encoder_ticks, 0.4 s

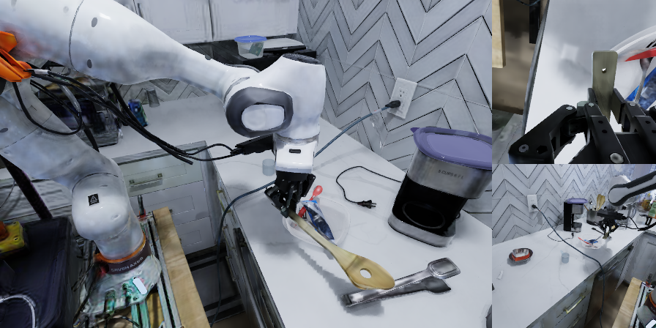R joints 3 -21 -29 -137 -12 118 64, 392 -210 117, -2 0 -100, 99 11 -2, 22. Camera 125 -547 544, 35 75 -56, 89 -45 -4
2078,1806,1721,490,1917,3395,2773,22

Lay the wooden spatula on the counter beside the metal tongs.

2041,1813,1663,495,1910,3411,2708,0
